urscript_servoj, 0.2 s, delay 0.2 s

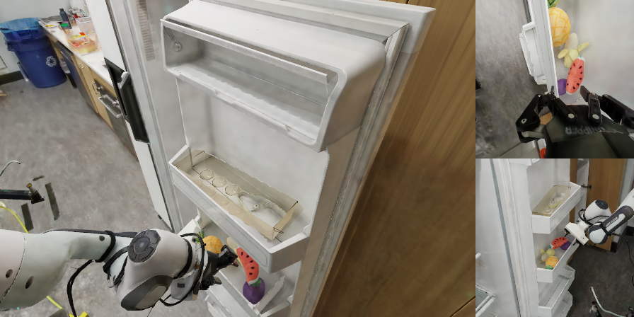R joints -3 12 -5 -132 -1 175 90, 645 -81 133, 50 -7 -86, 86 -8 50, 66. Camera 438 -421 915, 47 60 -65, 77 -64 -3
servoj([-0.0483, 0.2091, -0.0788, -2.3097, -0.0173, 3.0614, 1.5694])
rq_move(64)

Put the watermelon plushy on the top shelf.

servoj([0.5359, 0.2988, -0.6452, -2.3394, -0.1215, 3.2436, 1.9908])
